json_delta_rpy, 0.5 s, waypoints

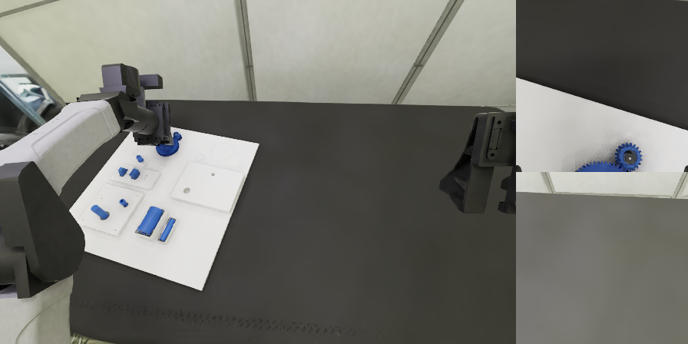R 338 -246 238, 76 1 -65, 2 -100 0, 73. L 596 309 31, 62 4 -79, 5 -100 0, 30. Camera 161 7 526, 57 8 -82, 4 -100 -6

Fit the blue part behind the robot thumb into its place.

{"right": {"position": {"x": 0.0, "y": -0.1, "z": -0.1}, "rotation": {"roll": 0.0, "pitch": 0.1, "yaw": 0.0}}, "left": {"position": {"x": 0.1, "y": -0.2, "z": 3.3}, "rotation": {"roll": 0.1, "pitch": 0.0, "yaw": 0.1}, "grip": 0.67}}
